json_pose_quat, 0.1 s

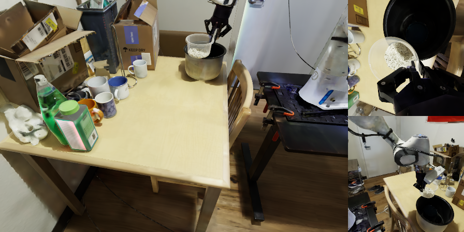R 499 -164 233, 20 0 -98, -97 -13 -20, 13. Camera 577 784 590, 9 -73 -68, -99 -12 0
{"arm": {"position": [0.499, -0.164, 0.233], "rotation": [0.066, -0.746, 0.658, -0.076], "gripper": 0.013}}

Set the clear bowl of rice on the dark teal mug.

{"arm": {"position": [0.467, -0.230, 0.239], "rotation": [0.077, -0.733, 0.672, -0.070], "gripper": 0.000}}
